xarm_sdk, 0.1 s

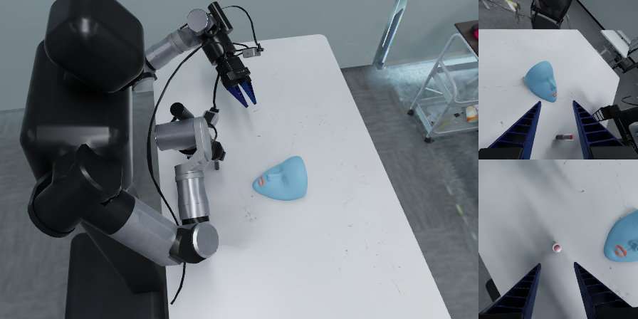R 259 88 126, 25 44 -86, 87 -50 0, 53. L 397 184 232, 42 -79 -44, -60 -61 52, 52. Camera 230 -629 1144, 9 55 -83, 99 -16 0
right.set_servo_cartesian([259.1, 87.7, 125.5, -179.9, -30.5, 59.9])
right.set_gripper_position(433)
left.set_servo_cartesian([397.0, 183.7, 232.3, 130.5, -47.0, -4.0])
left.set_gripper_position(429)

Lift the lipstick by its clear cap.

right.set_servo_cartesian([260.6, 90.8, 119.4, -179.8, -30.1, 60.2])
right.set_gripper_position(390)
left.set_servo_cartesian([397.0, 183.7, 232.5, 130.5, -47.0, -4.1])
left.set_gripper_position(426)
